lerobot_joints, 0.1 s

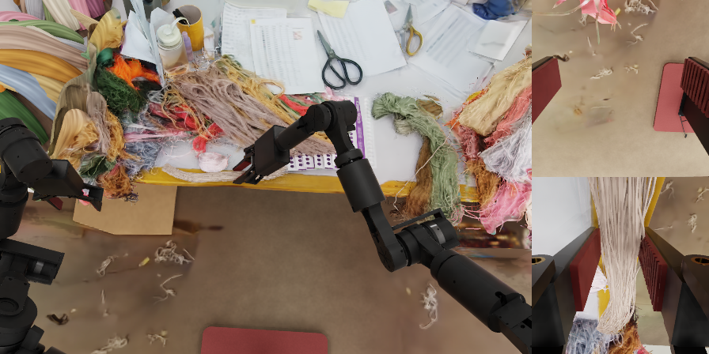R joints -36 102 101 -54 26 88 111, 516 109 22, -1 50 -87, -99 -10 -4, 29. L joints 51 71 -96 -112 -47 143 -50, 369 483 103, -2 2 -100, 4 -100 -2, 86. Camera 28 28 1133, 40 1 -92, 6 -100 2
{"right_j1.pos": -36.2, "right_j2.pos": 101.6, "right_j3.pos": 101.1, "right_j4.pos": -54.4, "right_j5.pos": 26.3, "right_j6.pos": 87.6, "right_j7.pos": 110.6, "right_grip.pos": 34, "left_j1.pos": 51.4, "left_j2.pos": 70.7, "left_j3.pos": -96.4, "left_j4.pos": -112.4, "left_j5.pos": -47.3, "left_j6.pos": 142.9, "left_j7.pos": -49.6, "left_grip.pos": 100}

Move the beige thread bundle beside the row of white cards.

{"right_j1.pos": -36.1, "right_j2.pos": 101.5, "right_j3.pos": 101.1, "right_j4.pos": -55.1, "right_j5.pos": 26.4, "right_j6.pos": 88.3, "right_j7.pos": 111.0, "right_grip.pos": 63, "left_j1.pos": 51.4, "left_j2.pos": 70.7, "left_j3.pos": -96.4, "left_j4.pos": -112.4, "left_j5.pos": -47.3, "left_j6.pos": 142.9, "left_j7.pos": -49.6, "left_grip.pos": 100}
